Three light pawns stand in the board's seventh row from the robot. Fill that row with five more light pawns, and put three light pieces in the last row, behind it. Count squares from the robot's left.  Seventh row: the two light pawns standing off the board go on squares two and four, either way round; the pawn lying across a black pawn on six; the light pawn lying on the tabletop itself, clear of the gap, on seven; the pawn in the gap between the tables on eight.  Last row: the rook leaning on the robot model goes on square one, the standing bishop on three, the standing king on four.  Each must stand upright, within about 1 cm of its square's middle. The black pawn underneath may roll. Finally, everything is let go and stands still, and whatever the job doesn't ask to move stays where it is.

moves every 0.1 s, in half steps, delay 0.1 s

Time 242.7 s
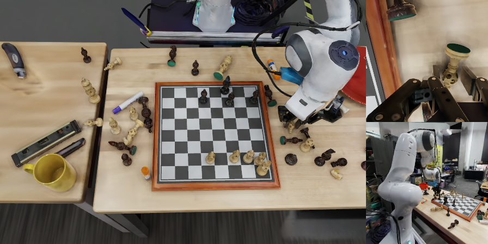C563 R590710353500600501600500492032e552580446

hold
hold
R502500499500498500468
R502500499500498500468
R502500499500498500472
R502500499500498500479
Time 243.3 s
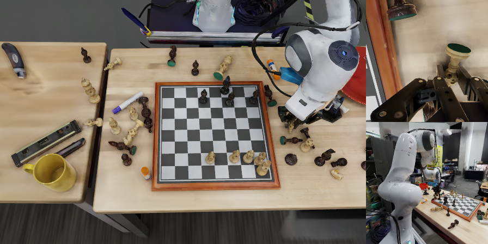C563 R589710353500600501600500492021e552580446

R502500499500500500479
R502502499500500500479
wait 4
R502490499
R500480500
R487460498
R473440499
R435434500501510502490
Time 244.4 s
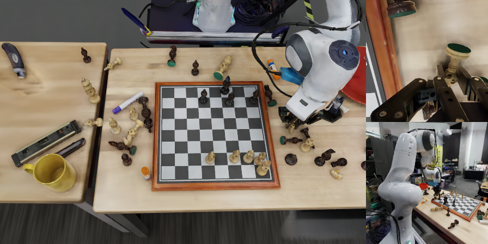C563 R589708352501600500600499492021e551580446

R400434503503522500490
R366442506503540500490
R350452511503556500490
R347458517504568499490
R352460520506574498490
